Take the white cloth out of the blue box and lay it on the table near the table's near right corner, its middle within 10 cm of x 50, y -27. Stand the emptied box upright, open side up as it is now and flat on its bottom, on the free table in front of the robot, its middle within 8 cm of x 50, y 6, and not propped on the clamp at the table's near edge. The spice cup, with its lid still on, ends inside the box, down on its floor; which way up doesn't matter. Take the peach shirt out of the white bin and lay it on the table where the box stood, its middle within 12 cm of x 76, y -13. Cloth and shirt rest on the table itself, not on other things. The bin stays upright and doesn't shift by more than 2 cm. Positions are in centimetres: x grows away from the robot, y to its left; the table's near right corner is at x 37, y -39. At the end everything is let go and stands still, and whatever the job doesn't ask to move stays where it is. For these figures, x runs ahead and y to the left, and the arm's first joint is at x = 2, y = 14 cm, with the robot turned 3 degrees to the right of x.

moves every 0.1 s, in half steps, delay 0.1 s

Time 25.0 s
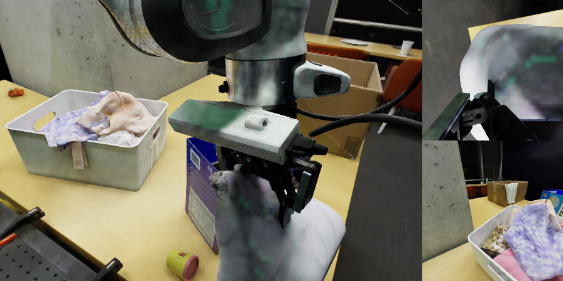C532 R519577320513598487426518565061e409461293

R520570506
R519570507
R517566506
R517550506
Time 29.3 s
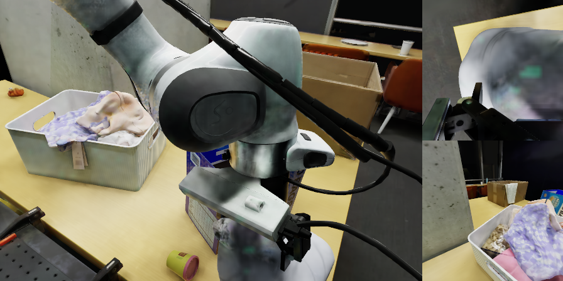C532 R521598320511599489426516565088e419468301

R502496501
R502496501
R502496501
R502496501
R502496501
R502496501
R502496501
R502496501
hold
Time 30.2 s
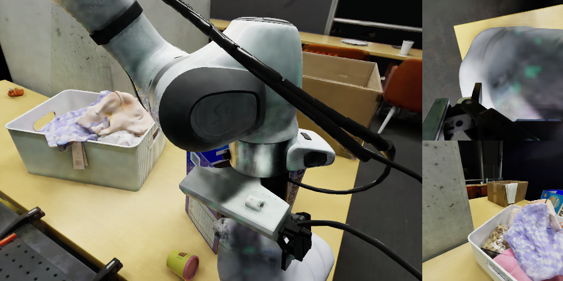C532 R521598321512599489426516565088e419467301

R493452505
R486408509
R476368512
R466344514
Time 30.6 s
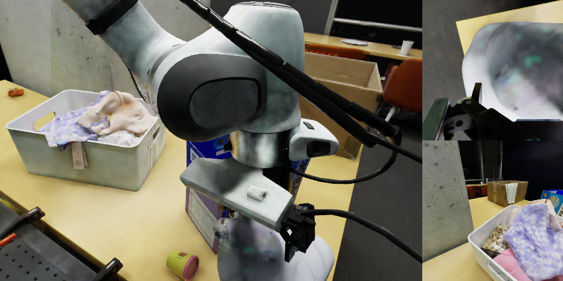C532 R522592322513599491426516565088e416466299

R446368522497514501500
R430400527498528499500
R439448518496526498500
R427480519496532498500
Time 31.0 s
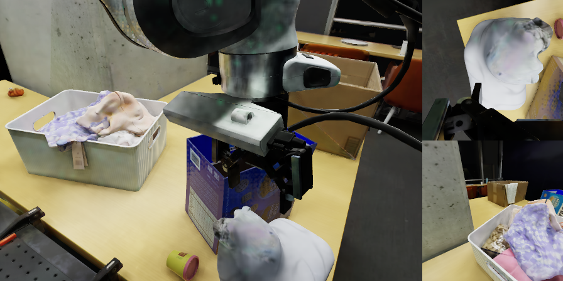C532 R516571328514599493432515572088e405459291

R420494520497538496500
R432498515496532498500
R425496520499536497495
R420494524500542496495
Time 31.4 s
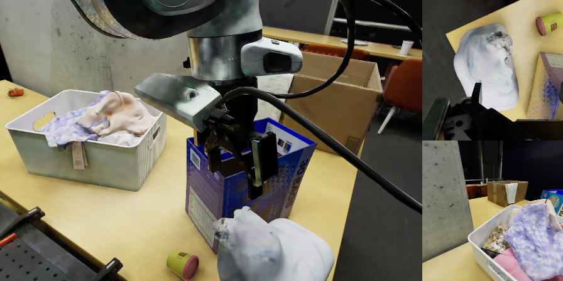C532 R507570332515599493445514582087e399457288

R417506525501548494494
R417516527502550492500
R424532522502552492500
R436542519503552490500
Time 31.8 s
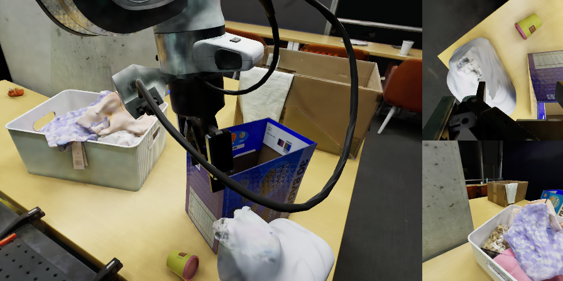C532 R497571336515599492464513592080e396456285

R447556516504552488500
R454564515504552488500
R460572513505552489495
R466580514505554489495
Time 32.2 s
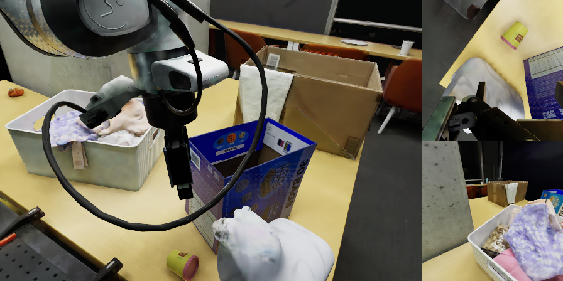C532 R487580340516598492494510599079e394455286

R473590513504554488494
R477598515504552488500
R481600515503550490500
R486594513502544492500
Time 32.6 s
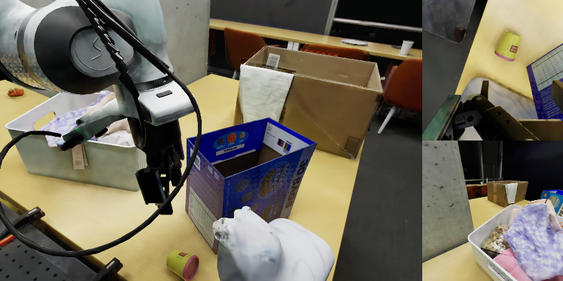C532 R483592341519598491522505598073e397457289

R492582512502536492500
R498558508499524493500
R499548506498520495500
R499542506498518495500
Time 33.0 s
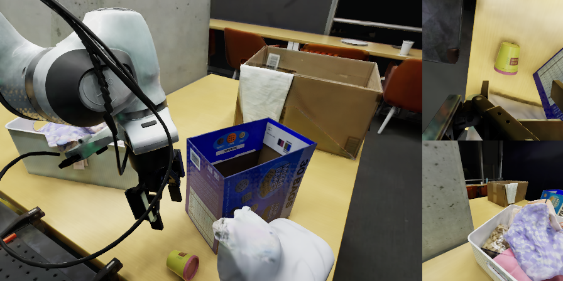C532 R481600342519598490536502593073e401458294

R500540504498516495500
R500540504497514496500
R501538503497512496500
R501536503497510496500
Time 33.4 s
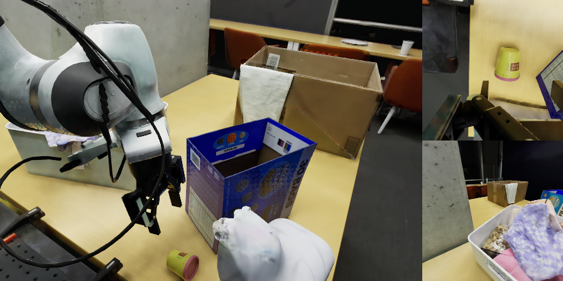C532 R480604343520598490543501590073e403460297

R504534502497510496500
R502532501497510496500
R504528500497508496500
R504522500497506496500
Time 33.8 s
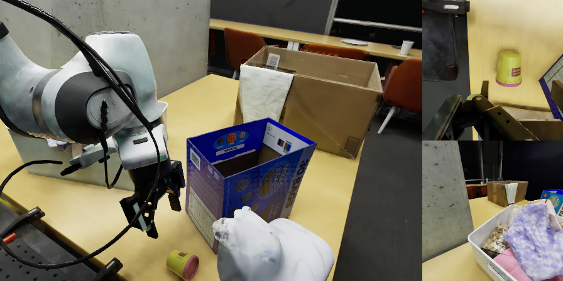C532 R480607343520597490548500588073e404461299

R506518501
R506514501
R505514498
R505514498
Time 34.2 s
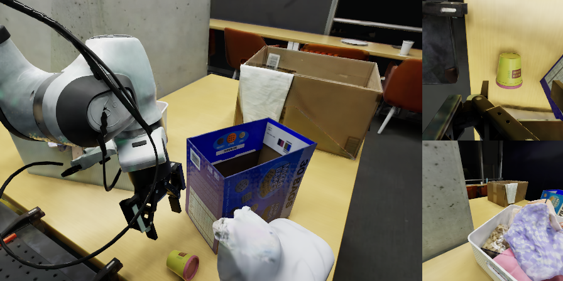C532 R479608343520597490550499587073e405461300

R504512500
R505510503
R507504504
R507500504
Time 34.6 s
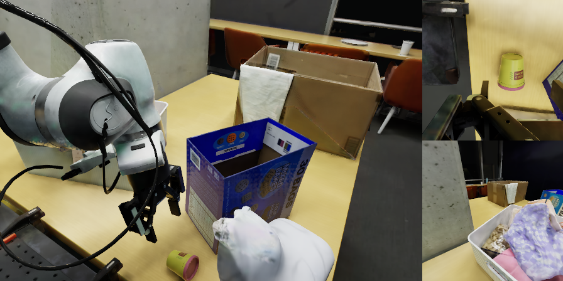C532 R479610343521597488550500587073e406462301

R506498501
R504498500
hold
hold
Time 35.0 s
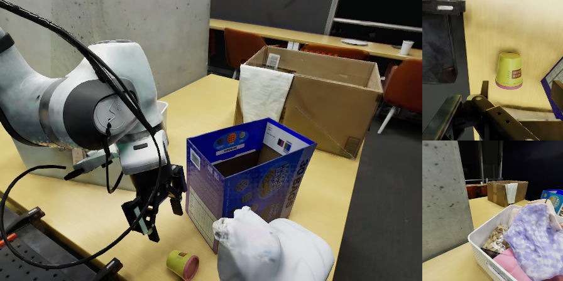C532 R480610344521597488550500587073e406462302

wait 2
R502528496
R507558495
R512582495500502500500
R516590495
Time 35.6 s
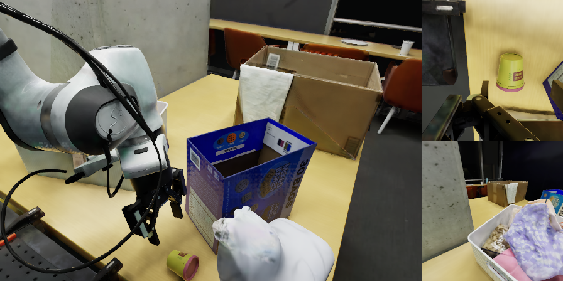C532 R480615343521597488550500587073e409464305

R518586496
R519572498
R518558500
R515544501
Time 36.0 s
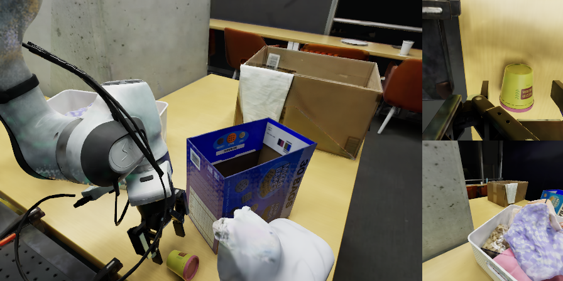C532 R482625341520597487550501586073e414470311

R513530502
R510524503
R510520503
R508518502
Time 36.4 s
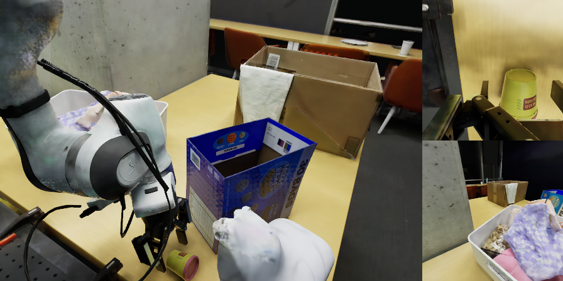C532 R483631341520597487550501586073e418474315

R508520502
R506520501
R506516501
R506512501
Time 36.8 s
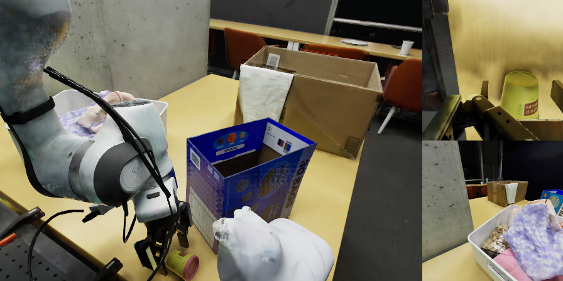C532 R484633341520597487550501586073e419475317

R505506503
R503502504503502499460
R503500504503502499460
R501500503503502499460
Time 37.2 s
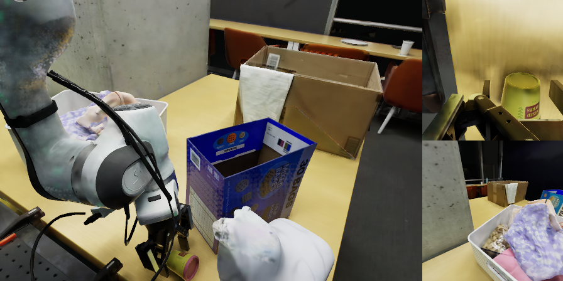C532 R484634341521597487550501586065e419476317

R502500501502500501460
R500500500500500500460
R500500500500500500460
R500500500500500500460
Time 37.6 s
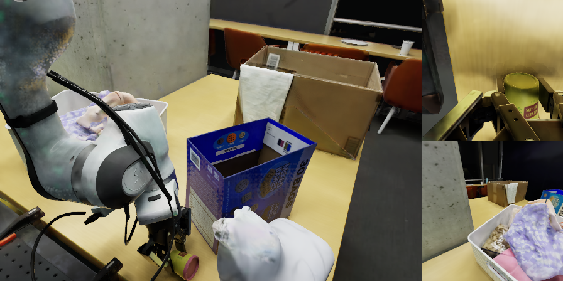C532 R484634341521597487551500586042e419476317

R500500500500500500460
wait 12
R498454504
R496408507
R487366520504506505490
R474334529506512510490
